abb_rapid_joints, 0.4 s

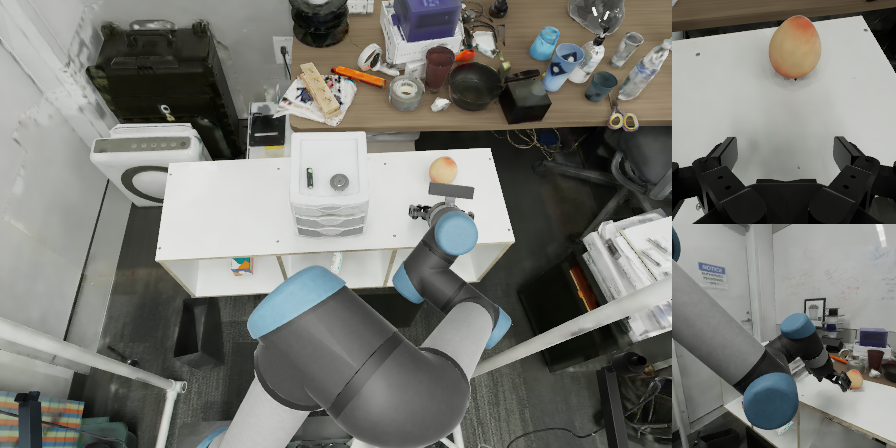R joints -224 -55 104 -171 -70 -29, 662 -338 371, 60 -11 -79, -16 -99 2, 85. Camera 158 -86 1303, 45 0 -89, -1 -100 0
MoveAbsJ [-224.0,-55.2,103.9,-171.4,-70.2,-29.4], vmax, fine, tool0;
g_MoveTo 84.9;

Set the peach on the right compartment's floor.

MoveAbsJ [-220.4,-47.0,87.9,-169.5,-71.5,-21.9], vmax, fine, tool0;
g_MoveTo 85.0;
